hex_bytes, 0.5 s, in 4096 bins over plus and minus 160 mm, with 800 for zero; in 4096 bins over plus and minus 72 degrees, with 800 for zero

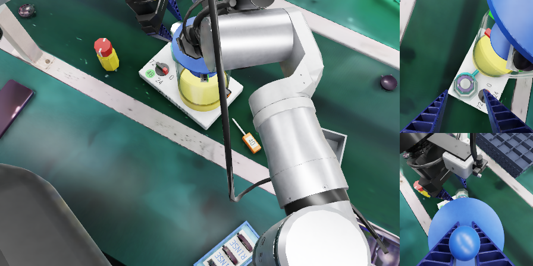R 5 626 412, -26 76 60, 92 0 40, 23. L -55 734 498, 49 86 -12, -22 -1 -98, 60. Camera 869, 0 95 32, 100 0 0

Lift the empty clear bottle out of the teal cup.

800800800800800800FFF7F57FC90D8027FC7FCB5D
